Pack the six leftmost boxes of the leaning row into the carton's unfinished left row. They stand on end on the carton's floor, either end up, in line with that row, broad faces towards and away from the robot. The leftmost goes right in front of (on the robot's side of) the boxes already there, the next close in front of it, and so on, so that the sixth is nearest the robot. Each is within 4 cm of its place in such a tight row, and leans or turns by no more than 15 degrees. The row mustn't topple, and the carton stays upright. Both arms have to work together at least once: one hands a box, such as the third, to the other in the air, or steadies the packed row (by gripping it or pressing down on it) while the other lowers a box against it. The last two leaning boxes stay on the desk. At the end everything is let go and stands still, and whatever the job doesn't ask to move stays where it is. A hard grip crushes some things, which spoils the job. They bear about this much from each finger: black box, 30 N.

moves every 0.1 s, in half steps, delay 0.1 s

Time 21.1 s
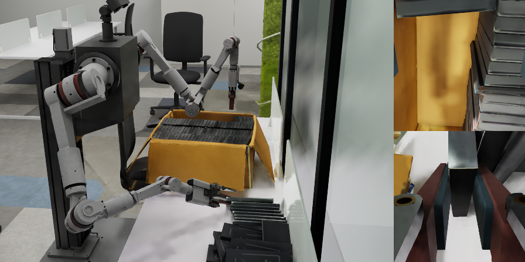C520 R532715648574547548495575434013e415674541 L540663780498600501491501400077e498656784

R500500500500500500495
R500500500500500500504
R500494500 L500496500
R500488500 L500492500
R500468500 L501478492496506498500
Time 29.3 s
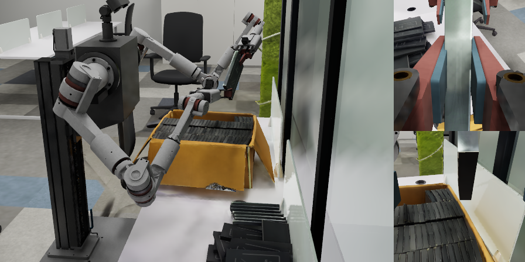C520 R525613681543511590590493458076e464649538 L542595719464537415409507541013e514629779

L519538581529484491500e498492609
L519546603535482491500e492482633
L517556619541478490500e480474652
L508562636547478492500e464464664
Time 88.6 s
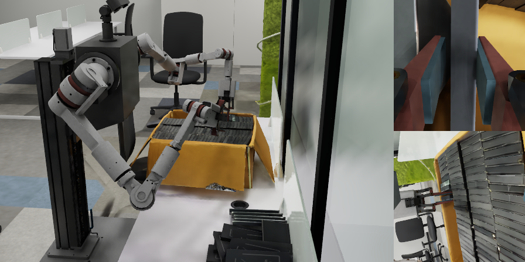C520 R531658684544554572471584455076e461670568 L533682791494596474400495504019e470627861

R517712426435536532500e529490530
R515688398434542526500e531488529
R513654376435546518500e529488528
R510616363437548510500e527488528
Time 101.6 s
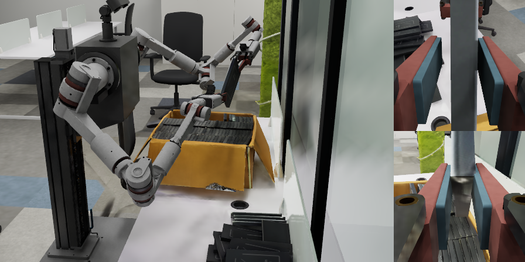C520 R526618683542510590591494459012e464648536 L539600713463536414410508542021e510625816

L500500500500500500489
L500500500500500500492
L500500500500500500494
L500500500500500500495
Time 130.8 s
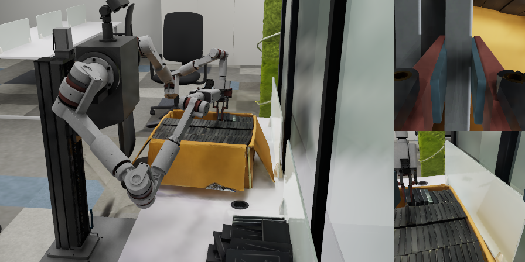C520 R525613682542510590591494459076e464653541 L526682792494595469400496505013e463645853

L500500500
hold
hold
R500500500520504540500 L498502500500500500514
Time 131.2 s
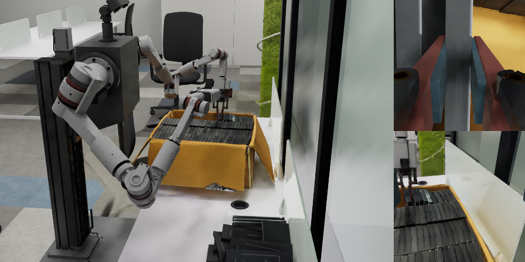C520 R525613682542510590591494459076e463653542 L526682792494595469400495505013e463645853

R500500500540510583500e487538535 L496500500500500500506
R500500500525506552500
R500498502525506552500
R500500500540510583500
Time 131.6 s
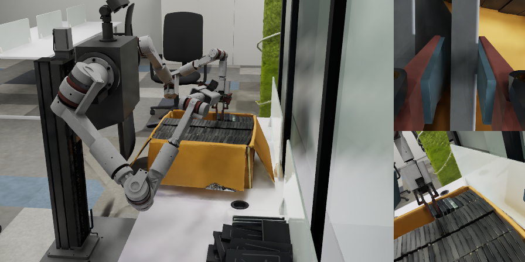C520 R525613682542510590581540457076e461659547 L526683792494595469400495505019e462645853

R498498502544510590500
R500498500544510592500
R500498500544512592500e484544564
R500498500545512594500e482542568
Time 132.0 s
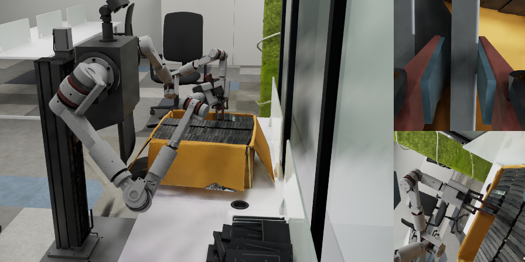C520 R525613682542510590530592475076e459666555 L526683792494595469400495505019e462645853

R498498502525506552500
R500496502505500510500
R500500500
hold
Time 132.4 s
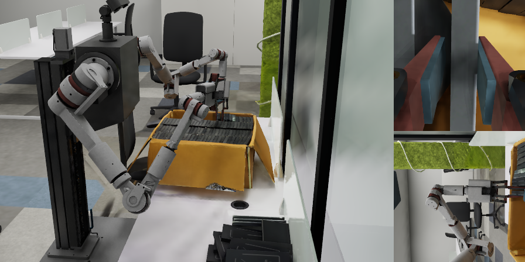C520 R525613682542511590498599489076e457670563 L526683792494595469400495505019e462645853

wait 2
R502516504496502502500e498502502
R509560509485504511500e504500502
R517618515472506521500e510496503
R527670510458510528500e516492505
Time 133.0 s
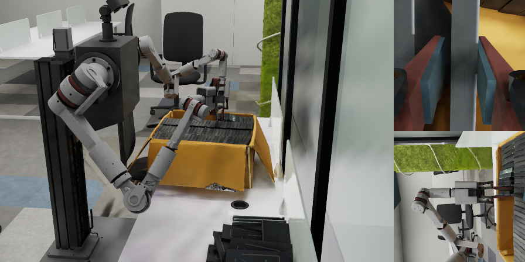C520 R527622683543521588492598481076e458670563 L526683792494595469400495505019e462645853

R529710491447516535500e523490506
R528728459439526536500e525486506
R527732421433534534500e527484506
R526716383430542530500e529482507
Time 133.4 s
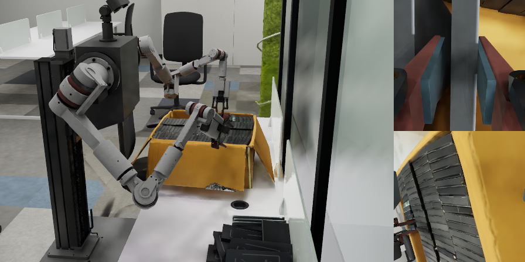C520 R534674674545569556458572445076e463667565 L526683792494595469400495505019e462645853

R525684349430550524500e529482507
R521642331433552514500e529482505
R519598330438552506500e526480504
R514558340446550499500e525482506
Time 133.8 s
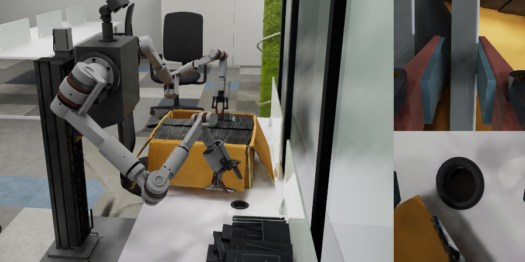C520 R538706639545589497427535441076e469663566 L526683792494595469400495505019e462645853

R508526365455542492500e520484504
R505506401467530491500e514488503
R503500444479518494500e508494503
R500500480492506499500e504498502
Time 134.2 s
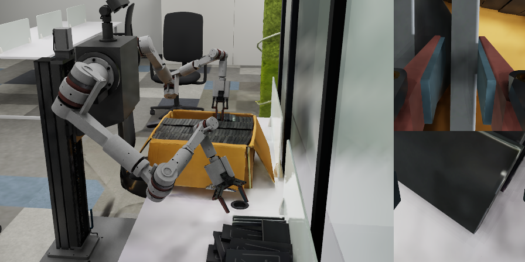C520 R540710618545582465416526452076e472661566 L526683792494595469400495505019e462645853

hold
hold
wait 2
R499520490498500500500e491506493
R493556470494500501500e476516484
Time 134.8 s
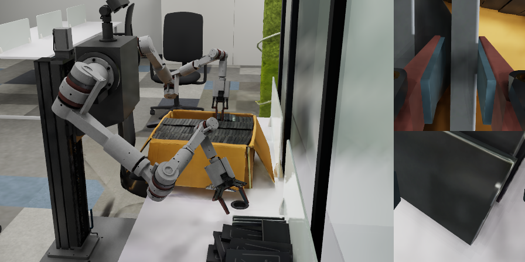C520 R540710616545581463416525453076e472661566 L526683792494595469400495505019e462645853

R491562465492500501500e474516482
R490536479e485508491
R497508494
hold
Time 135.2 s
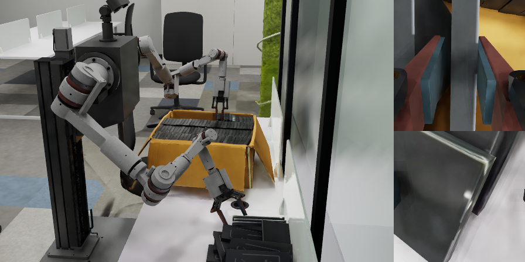C520 R538719612544580460416522451076e468664565 L526683792494595469400495505019e462645853

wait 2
R500502500
R500504498
R500504498e473526512
R500504496e465534517
R494510499
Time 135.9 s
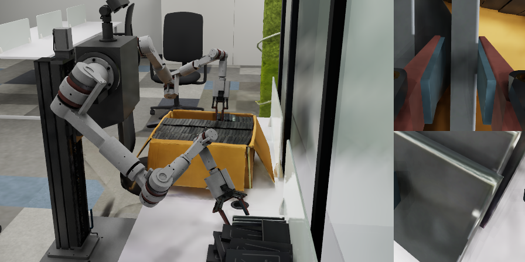C520 R539719610545580460415523452076e466666565 L526683792494595469400495505019e462645853

R496508498
R500504498e479520510
R500504498e475524514
R496508498
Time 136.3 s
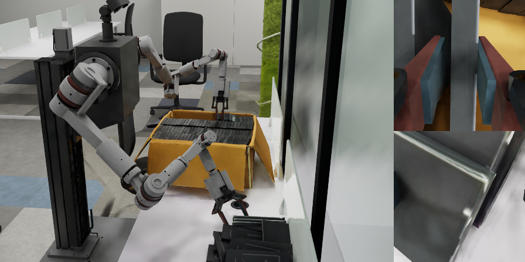C520 R540720610545580459416523452076e463669567 L526683792494595469400495505019e462645853

R500500500
R500500500
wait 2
R496502498
R492504497
R482504500
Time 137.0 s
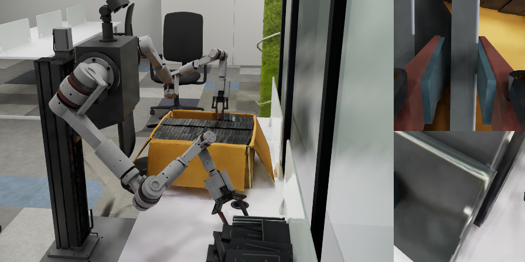C520 R539720610545580460416524452077e460670568 L526683792494595469400495505019e462645853

R474502500e472520504
R470502501e468522507
R466506503
R470504503
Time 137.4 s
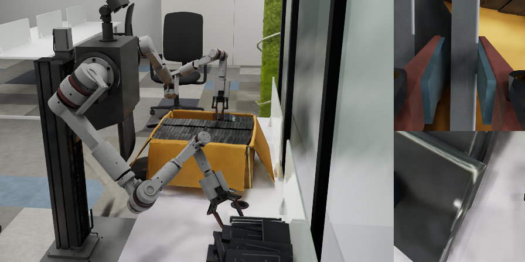C520 R533720610545580460416524452077e456673568 L526683792494595469400495505019e462645853

R472502502
R470502501
R482488504507486493500e461510471
R497472508513474487500e446504441
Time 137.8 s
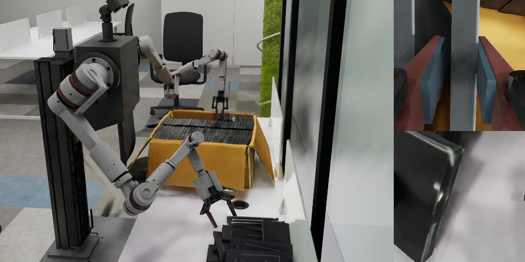C520 R528720611548580464418526448077e450674563 L526683792494595469400495505019e462645853

R494474499515472483494
R491480495517470482494
R489484489515470485488
R491484487515470485490
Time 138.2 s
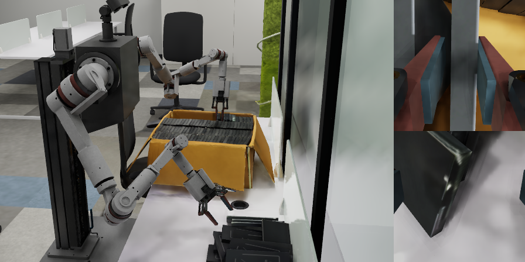C520 R528715612563576483434541437071e439673549 L526683792494595469400495505019e462645853

R489484487515470485488
R487484485513472485491
R487486485513472485488e414450417
R489486487515470485491e415442423
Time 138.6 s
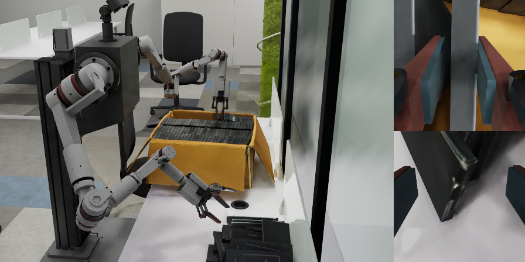C520 R526710612573567511458557430055e422662528 L526683792494595469400495505019e462645853

R489486485515470485488
R488488483513472485491
R491496485505486491494
R495504486
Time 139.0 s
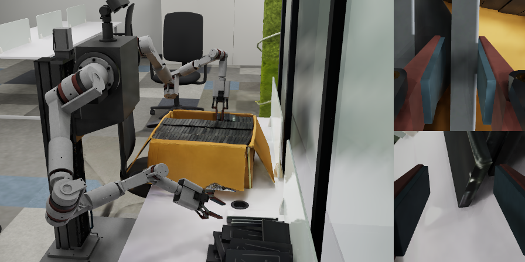C520 R524707611576558530477567429043e411652516 L526683792494595469400495505019e462645853

hold
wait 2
R508508503504492496494
R517516507507484491494
R514524499505486493500
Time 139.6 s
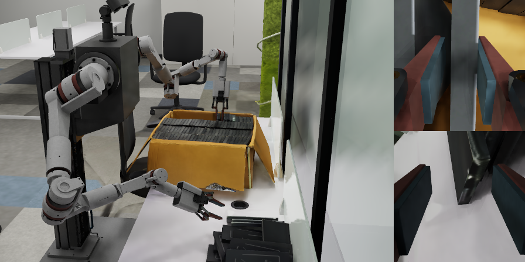C520 R525709612575554537485570430037e409650515 L526683792494595469400495505019e462645853

R516520505504490496492
R519518506504494496494e501516512
R521516510504494496495e501520514
R519520510504494498500
